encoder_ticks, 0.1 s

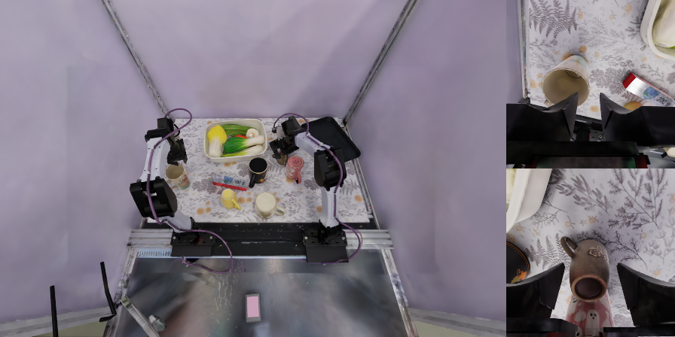R joints 19 124 95 -37 -5 -11, 451 -143 52, 37 22 -90, 52 -86 0, 87. L joints 10 92 85 -64 -3 -7, 321 371 182, 32 12 -94, 30 -95 -2, 36. Camera -181 11 972, 51 1 -86, 1 -100 -1
2259,3454,3125,1625,1986,1920,87,2163,3094,3016,1320,2012,1971,36

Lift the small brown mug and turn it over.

2261,3453,3127,1621,1990,1920,87,2153,3147,3134,1193,2104,1903,36
